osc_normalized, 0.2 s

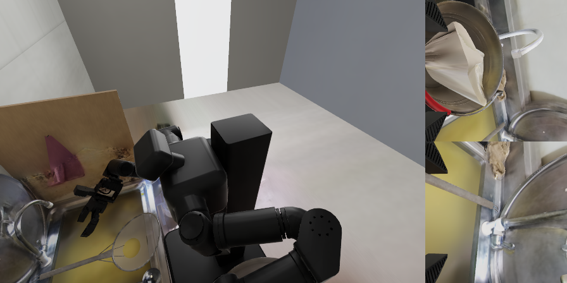R 470 -139 379, 69 38 -62, 30 -93 -23, 108. L 265 345 532, 78 -20 -60, -26 -97 -2, 108. Camera 69 500 1267, -29 -73 -62, -93 37 0

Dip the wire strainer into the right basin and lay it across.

[-0.054, 0.210, -0.097, 0.196, 0.146, 0.081, -1.00, 0.000, 0.000, 0.000, 0.000, 0.000, 0.000, -1.00]
